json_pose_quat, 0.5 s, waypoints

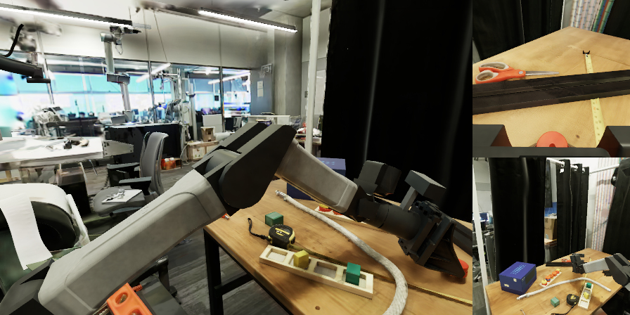R 612 -269 22, 47 -82 -33, -86 -50 1, 33. Camera 55 -304 330, 63 75 -21, 76 -65 -3
{"arm": {"position": [0.612, -0.269, 0.022], "rotation": [0.293, 0.709, -0.403, 0.499], "gripper": 0.033}}

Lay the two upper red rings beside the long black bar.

{"arm": {"position": [0.611, -0.268, 0.010], "rotation": [0.292, 0.712, -0.398, 0.499], "gripper": 0.000}}
